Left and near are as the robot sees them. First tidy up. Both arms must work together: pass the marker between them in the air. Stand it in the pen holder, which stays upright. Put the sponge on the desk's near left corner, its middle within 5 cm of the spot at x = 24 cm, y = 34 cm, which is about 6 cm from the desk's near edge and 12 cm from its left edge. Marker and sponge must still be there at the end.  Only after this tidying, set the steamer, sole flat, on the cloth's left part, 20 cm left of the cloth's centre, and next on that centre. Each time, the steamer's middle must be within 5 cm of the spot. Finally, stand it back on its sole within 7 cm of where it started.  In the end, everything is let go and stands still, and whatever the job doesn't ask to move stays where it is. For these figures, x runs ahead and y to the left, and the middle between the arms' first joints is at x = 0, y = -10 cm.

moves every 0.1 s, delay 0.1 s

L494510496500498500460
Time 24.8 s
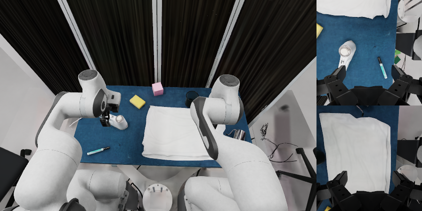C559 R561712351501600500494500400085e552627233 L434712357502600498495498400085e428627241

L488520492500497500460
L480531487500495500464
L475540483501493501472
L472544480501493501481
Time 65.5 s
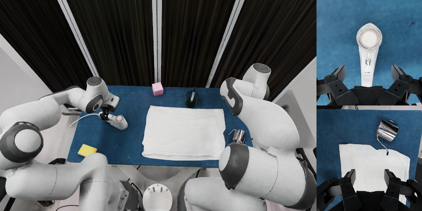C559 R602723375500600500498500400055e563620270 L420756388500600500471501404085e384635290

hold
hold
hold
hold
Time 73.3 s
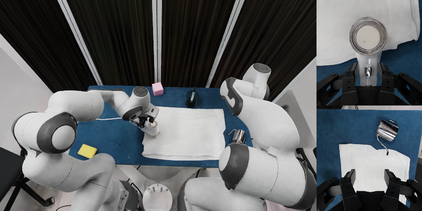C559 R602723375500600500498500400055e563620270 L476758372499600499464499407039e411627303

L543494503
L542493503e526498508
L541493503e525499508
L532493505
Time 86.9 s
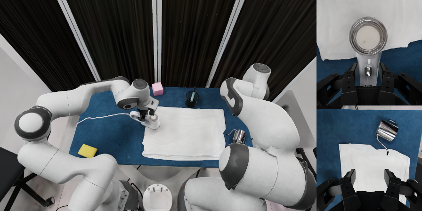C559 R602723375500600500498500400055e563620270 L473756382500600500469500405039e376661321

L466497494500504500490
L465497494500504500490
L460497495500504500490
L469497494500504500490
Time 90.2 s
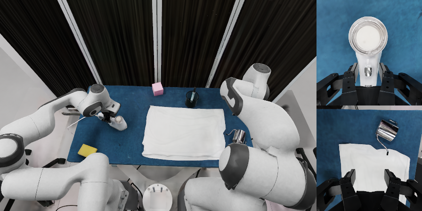C559 R602723375500600500498500400055e563620270 L418770387499600500467500406039e358666292

L507505500
L505504499
L504504498
L503504497
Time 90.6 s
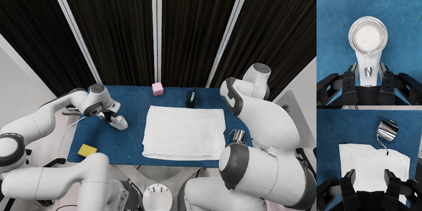C559 R602723375500600500498500400055e563620270 L419770388500600501466501406039e358667293

L503504497
L503504497
L503504497
L503504497
L503504497
L503504497
L503504497
L503504497
L503503497499500499540
L503503497499500499540
L503502497499500499540
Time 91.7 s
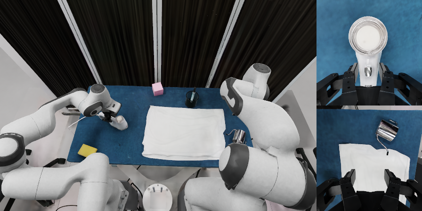C559 R602723375500600500498500400055e563620270 L419771388500600501466501406043e358667293

L500498498499500500538
L497490499500500501530
L495485499500500501521
L494467499500500501513
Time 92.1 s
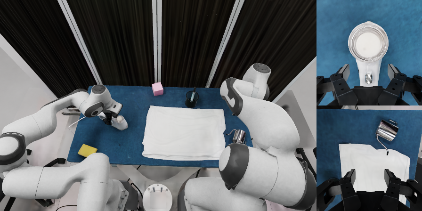C559 R602723375500600500498500400055e563620270 L421772387502600500465501406076e358668294

L493450499500499501505
L491434497
L489426494498499503500
L488435491497500504500
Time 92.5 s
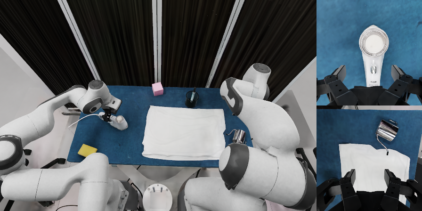C559 R602723375500600500498500400055e563620270 L423760389504600502465504406085e358665291

L488447490497500504500
L489467489496500504500
L490482489496500504500e510481491
L491491489496500504500
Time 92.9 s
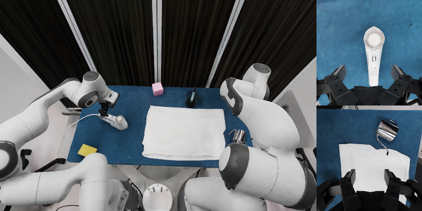C559 R602723375500600500498500400055e563620270 L422746390504600503465505406085e359662286

L491493489496500505500
L490493489496499505500
L490493490496499505500
L491493491497500504500
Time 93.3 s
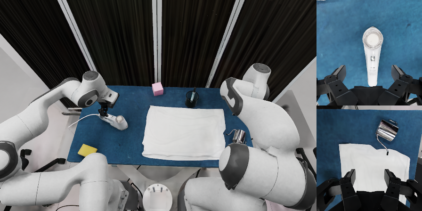C559 R602723375500600500498500400055e563620270 L421745389504600502465503406085e360661286

L493495494499500503500
L496497497
L499500498
L501501498
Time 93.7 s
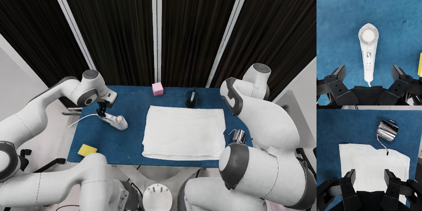C559 R602723375500600500498500400055e563620270 L419744388500600500465500406085e362658284

L503502498
L503502499
L502501499
L502501500
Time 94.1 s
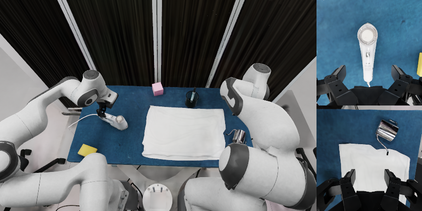C559 R602723375500600500498500400055e563620270 L419744387499600500465500406085e362657284

hold
L502500501
L502500502
L502500502
L502500502
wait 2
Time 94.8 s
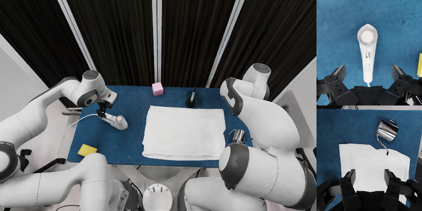C559 R602723375500600500498500400055e563620270 L419744387501600500465500406085e361658284

hold
hold
hold
hold
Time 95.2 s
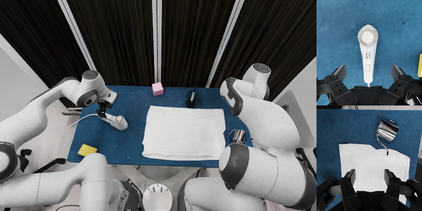C559 R602723375500600500498500400055e563620270 L420744387501600500465501406085e361658284

hold
hold
hold
hold
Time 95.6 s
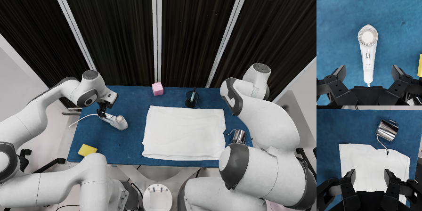C559 R602723375500600500498500400055e563620270 L420744387501600500465501406085e361658284

hold
hold
hold
hold
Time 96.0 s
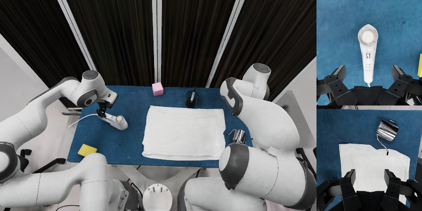C559 R602723375500600500498500400055e563620270 L419744387501600500465501406085e361658284

hold
hold
hold
hold
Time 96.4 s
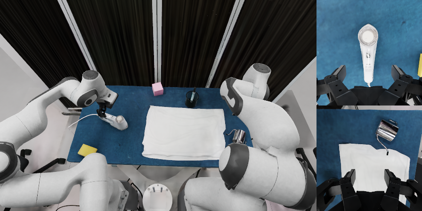C559 R602723375500600500498500400055e563620270 L419744387501600500465501406085e361658284

done
